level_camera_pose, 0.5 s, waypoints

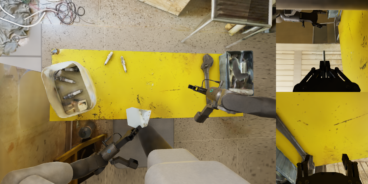R 403 771 2, 4 98 17, -97 0 25, 72. L 109 757 -180, 78 1 62, 0 100 -1, 4. Camera 905, 13 99 -2, 99 -13 0
R601693251504598517403500525072 L527689205578501562500600499004

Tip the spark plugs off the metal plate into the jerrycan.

L528704204579500562500600500000
